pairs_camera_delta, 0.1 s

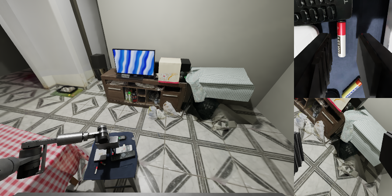R 517 -111 251, 0 -13 99, 76 -64 -8, 72. L -277 412 785, -3 77 64, -99 5 -11, 23. Base. Camera 822, -1 -81 -58

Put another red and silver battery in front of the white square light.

R: rotation rx=+0.1 ry=-0.1 rz=-0.1 | L: position x=-2 y=+1 z=+2 rotation rx=+0.1 ry=-0.1 rz=+0.0 grip=+1 | base forward=+0 left=+0 turn_left=+0.0
